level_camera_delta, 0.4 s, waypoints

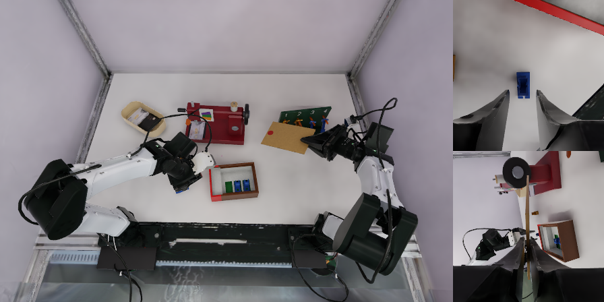R 248 686 411, -67 33 67, 30 94 -16, 3. L -160 824 327, 28 95 12, 39 0 -92, 32. Camera 874, -1 88 48, 100 1 0

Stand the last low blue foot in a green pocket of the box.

R500500500500500500497 L498520498500500500499
